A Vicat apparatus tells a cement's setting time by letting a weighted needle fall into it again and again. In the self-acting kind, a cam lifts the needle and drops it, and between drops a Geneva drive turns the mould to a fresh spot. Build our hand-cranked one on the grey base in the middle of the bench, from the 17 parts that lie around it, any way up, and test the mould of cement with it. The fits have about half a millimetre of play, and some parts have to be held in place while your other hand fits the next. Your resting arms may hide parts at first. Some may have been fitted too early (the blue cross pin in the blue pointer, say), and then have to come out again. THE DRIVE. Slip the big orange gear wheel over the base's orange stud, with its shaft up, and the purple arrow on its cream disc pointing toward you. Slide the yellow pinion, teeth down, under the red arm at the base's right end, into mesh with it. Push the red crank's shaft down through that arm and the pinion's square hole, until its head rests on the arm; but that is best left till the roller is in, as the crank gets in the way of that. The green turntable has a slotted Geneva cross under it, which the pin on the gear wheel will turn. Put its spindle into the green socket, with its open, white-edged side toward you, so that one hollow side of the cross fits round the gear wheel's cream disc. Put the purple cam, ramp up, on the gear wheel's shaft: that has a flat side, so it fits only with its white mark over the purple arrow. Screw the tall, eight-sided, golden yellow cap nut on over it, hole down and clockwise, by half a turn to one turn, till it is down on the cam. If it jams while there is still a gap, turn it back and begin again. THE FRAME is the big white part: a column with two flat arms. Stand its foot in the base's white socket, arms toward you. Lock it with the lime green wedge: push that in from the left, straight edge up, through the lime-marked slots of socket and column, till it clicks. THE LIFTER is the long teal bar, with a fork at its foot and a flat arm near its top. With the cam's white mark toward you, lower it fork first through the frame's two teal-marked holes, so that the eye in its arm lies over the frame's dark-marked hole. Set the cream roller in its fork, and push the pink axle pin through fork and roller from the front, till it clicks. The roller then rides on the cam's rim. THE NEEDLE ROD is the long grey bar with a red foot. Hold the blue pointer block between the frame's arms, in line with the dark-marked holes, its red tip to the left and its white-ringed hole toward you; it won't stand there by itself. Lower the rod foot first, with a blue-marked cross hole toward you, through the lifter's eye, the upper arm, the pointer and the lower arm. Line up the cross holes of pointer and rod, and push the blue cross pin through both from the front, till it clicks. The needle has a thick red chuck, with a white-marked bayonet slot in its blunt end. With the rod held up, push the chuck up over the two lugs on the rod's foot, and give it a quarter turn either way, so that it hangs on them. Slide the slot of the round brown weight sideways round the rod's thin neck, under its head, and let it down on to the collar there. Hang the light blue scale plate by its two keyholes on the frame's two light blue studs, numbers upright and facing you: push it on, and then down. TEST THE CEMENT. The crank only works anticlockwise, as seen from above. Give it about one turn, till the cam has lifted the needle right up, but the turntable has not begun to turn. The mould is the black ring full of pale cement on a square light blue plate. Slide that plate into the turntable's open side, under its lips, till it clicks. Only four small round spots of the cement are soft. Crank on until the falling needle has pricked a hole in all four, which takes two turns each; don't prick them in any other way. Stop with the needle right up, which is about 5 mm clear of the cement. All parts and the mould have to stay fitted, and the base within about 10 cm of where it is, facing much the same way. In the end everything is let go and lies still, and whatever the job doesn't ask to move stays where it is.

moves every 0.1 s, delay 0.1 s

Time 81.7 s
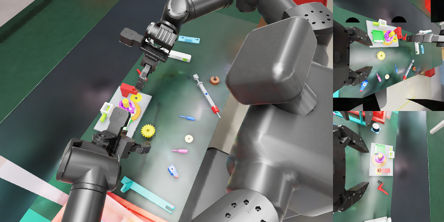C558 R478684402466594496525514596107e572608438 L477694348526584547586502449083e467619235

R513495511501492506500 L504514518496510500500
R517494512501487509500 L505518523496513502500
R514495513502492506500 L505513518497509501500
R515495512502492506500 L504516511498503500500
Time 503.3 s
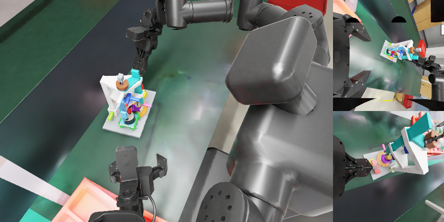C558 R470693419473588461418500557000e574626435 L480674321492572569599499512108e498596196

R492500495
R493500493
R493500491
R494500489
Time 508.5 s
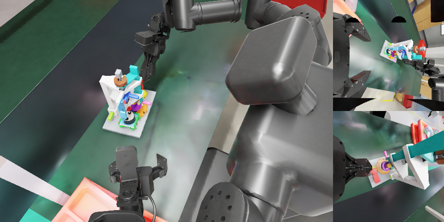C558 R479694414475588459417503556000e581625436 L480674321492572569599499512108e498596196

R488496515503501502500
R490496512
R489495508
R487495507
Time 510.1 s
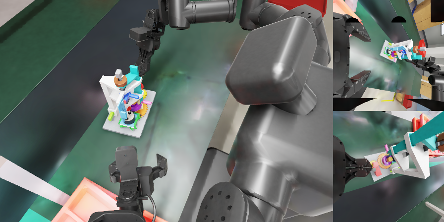C558 R473693419474588461417500556000e576626435 L480674321492572569599499512108e498596196

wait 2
R493500500
R486500500
R485500494
R487501491
R490502487
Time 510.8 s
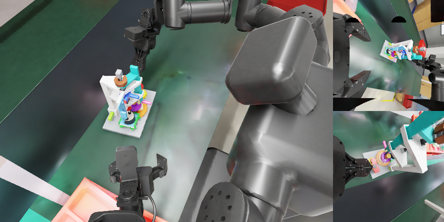C558 R467692418473588462418499557000e571626434 L480674321492572569599499512108e498596196

R492502485
R494502484
R494502482
R491502476
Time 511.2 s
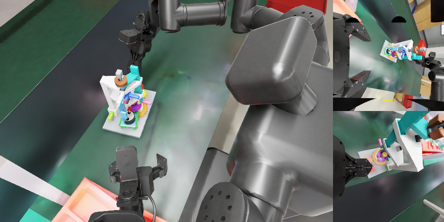C558 R463692414473588462418499557000e568627432 L480674321492572569599499512108e498596196

R488502471
R495503472
R502503477
R510504483
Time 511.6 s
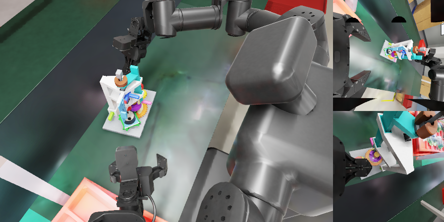C558 R459692405472588463418498557000e564629431 L480674321492572569599499512108e498596196

R514505485
R518505492
R520505496
R522506498
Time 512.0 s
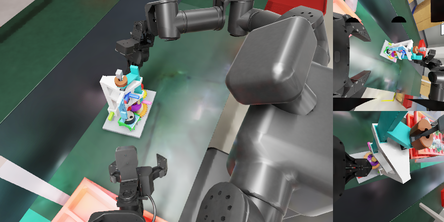C558 R463691401472588462417498556000e568629432 L480674321492572569599499512108e498596196

R524506499
R529506499
R532505498
R528504503
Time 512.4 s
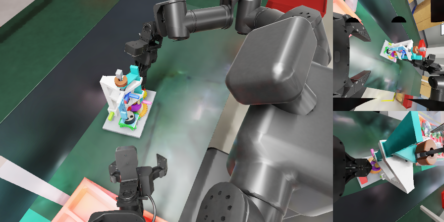C558 R473692399472588461417499556000e575628434 L480674321492572569599499512108e498596196

R522504507
R514504512
R510504514
R506504516
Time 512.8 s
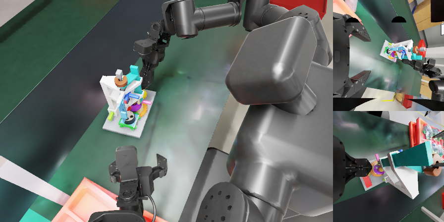C558 R478692402473588461417499556000e580627435 L480674321492572569599499512108e498596196

R504504517
R501503520
R500503523
R499504529
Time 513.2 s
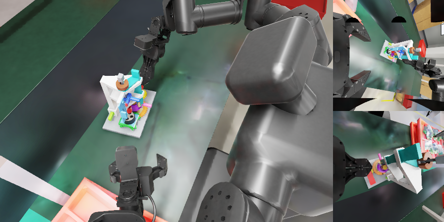C558 R477692408473588460417499556000e581626436 L480674321492572569599499512108e498596196

R499504532
R493503525
R488502515
R486502503
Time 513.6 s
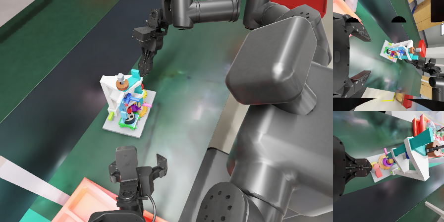C558 R475692419473588462418499557000e579626436 L480674321492572569599499512108e498596196

R486502500
R489502497
R491502496
R493502495
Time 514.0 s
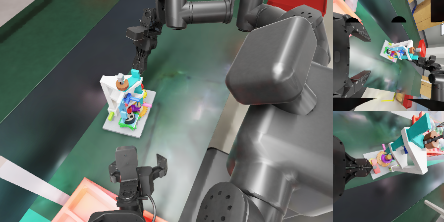C558 R468692419473588462418499557000e573627434 L480674321492572569599499512108e498596196

R493502494
R494502492
R495502490
R496502488
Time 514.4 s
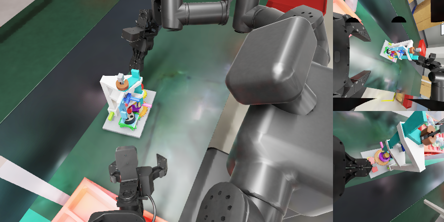C558 R465692417473588462418499557000e570627433 L480674321492572569599499512108e498596196

R497503486
R498503486e496507496
R498503486
R500502488
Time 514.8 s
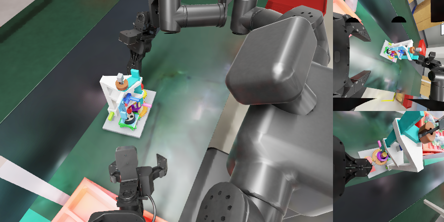C558 R464693415472589463418499557000e568628432 L480674321492572569599499512108e498596196

R500502489
R499502489
R498502487
R498502487
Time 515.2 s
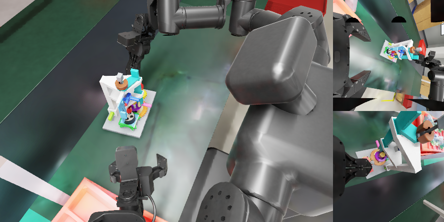C558 R462692411472588462418499557000e567629431 L480674321492572569599499512108e498596196

R501503490
R503504493
R504504494
R504505495
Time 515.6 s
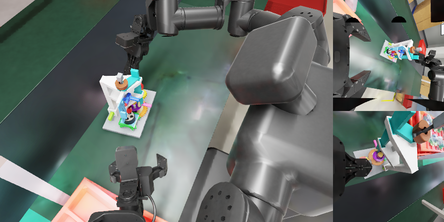C558 R461692410472588462418498557000e566630431 L480674321492572569599499512108e498596196

R504505495
R504505495
R504504495
R504504496
R503503497
R502502498
R501502499
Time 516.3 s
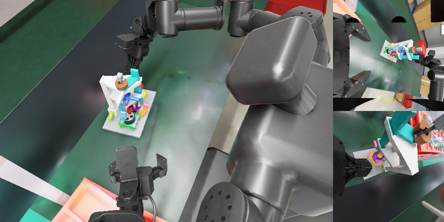C558 R462693409473588462418499557000e566630431 L480674321492572569599499512108e498596196

R501501499
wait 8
R497501492
R495501483
R496500480
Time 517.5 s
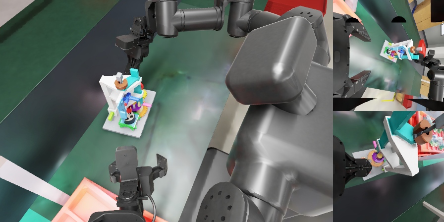C558 R462694406474588461418501557000e565630430 L480674321492572569599499512108e498596196

R498498486
R503498492
R506498493
R509499497
